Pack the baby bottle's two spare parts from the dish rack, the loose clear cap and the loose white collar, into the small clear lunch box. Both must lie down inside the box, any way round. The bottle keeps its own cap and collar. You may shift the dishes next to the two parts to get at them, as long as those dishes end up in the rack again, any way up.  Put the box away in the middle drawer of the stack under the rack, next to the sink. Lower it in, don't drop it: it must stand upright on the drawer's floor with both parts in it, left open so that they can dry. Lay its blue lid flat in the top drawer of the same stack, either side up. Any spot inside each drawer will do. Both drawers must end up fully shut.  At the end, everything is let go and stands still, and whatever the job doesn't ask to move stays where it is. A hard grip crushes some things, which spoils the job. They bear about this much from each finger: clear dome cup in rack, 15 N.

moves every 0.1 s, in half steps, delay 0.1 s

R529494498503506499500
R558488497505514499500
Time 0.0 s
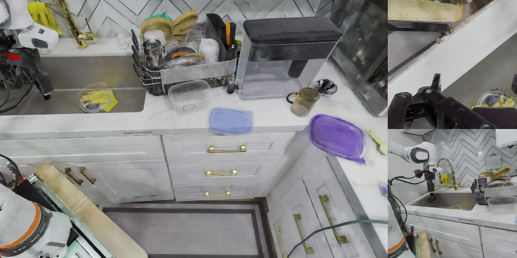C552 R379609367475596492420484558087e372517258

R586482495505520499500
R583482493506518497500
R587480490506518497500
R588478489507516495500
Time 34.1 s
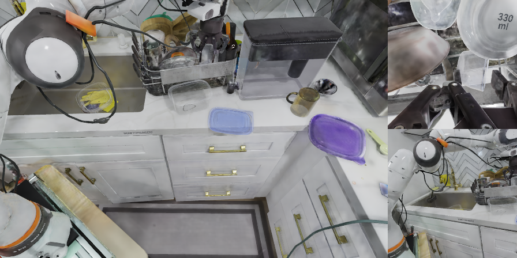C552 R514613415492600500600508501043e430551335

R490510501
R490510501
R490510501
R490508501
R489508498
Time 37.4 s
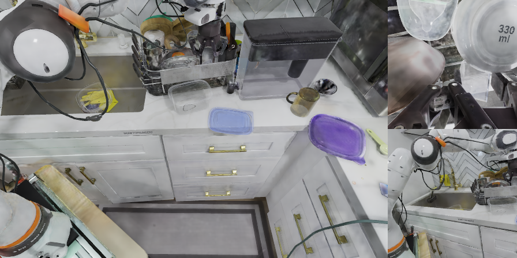C552 R515617418499600501600501500043e427548335

R503496488
R503496488
R503496488
R503496488
R503496488
R504498489
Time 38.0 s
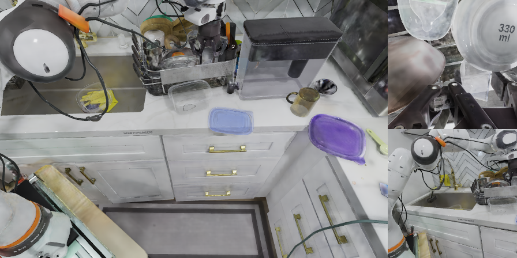C552 R515617417499600501600501500043e427548335

R504498489
R503498490
R502498492
R501498494
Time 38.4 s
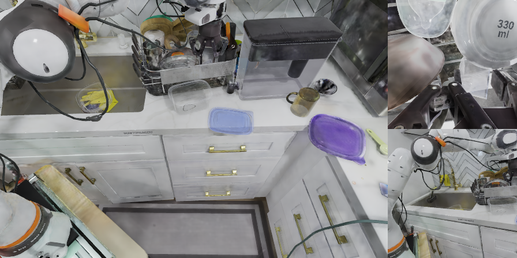C552 R515617416499600501600501499043e427548335

R502498497
hold
hold
R500498504
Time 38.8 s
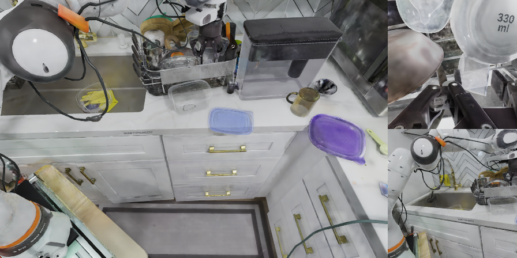C552 R515617415498600500600502500043e427548335

R499498506
R499498506
R499498506
R500498507
R500498507
R500498507
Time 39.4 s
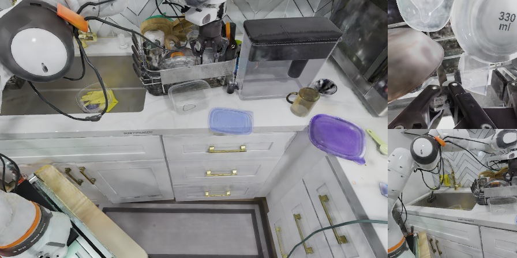C552 R515617415499600499600501501043e427548335

R500498507
R499498506
R500498504
R498498503
